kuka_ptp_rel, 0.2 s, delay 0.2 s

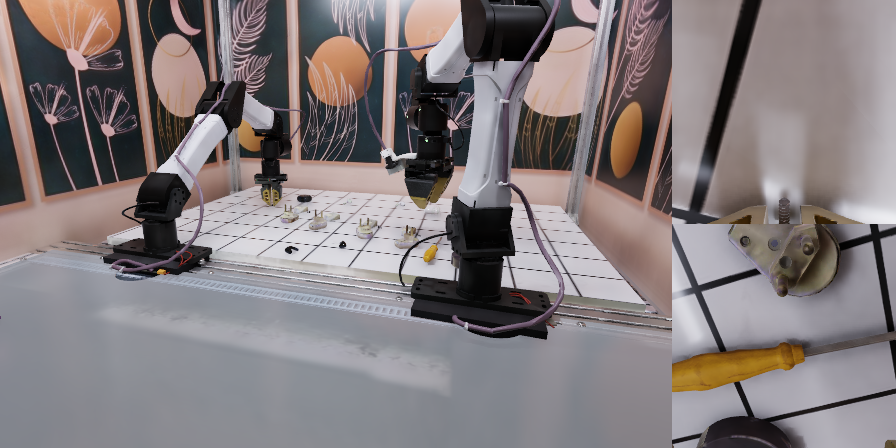R joints 27 85 63 -68 0 -49, 225 -197 113, 0 0 -100, 97 -25 0, 59. L joints 1 144 124 -70 0 -20, 483 313 13, -1 0 -100, 34 -94 0, 5. Camera -599 -283 295, 91 32 -28, 33 -94 0

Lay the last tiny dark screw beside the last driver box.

R: GRIP(59.6)
L: PTP_REL {A1 -1.81, A2 -3.52, A3 0.66, A4 -3.93, A5 -0.13, A6 -4.09}
L: GRIP(0.0)
